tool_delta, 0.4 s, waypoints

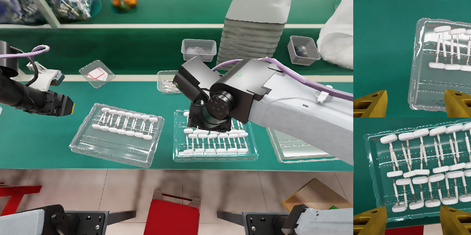R 82 406 216, 2 94 33, 99 3 -14, 47. L -367 406 266, 2 94 34, 99 2 -12, 51. Camera 560, 0 87 49, 100 0 0

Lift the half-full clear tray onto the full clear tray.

R490423534500501507493 L502505551496498507493
